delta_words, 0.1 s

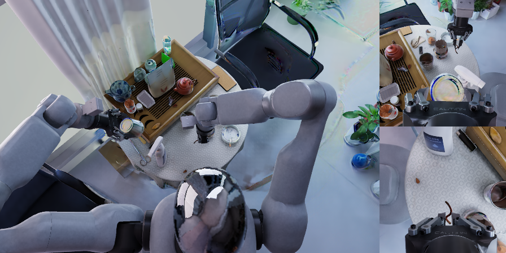R 63 1168 373, -6 100 -2, -12 1 99, 12. L -194 979 361, 56 82 15, 25 0 -97, 70. Camera 1311, 2 94 35, 100 -2 0

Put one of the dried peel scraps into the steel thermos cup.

R right 17 up 4 away 35 tipaway 0 close 12 L close 20
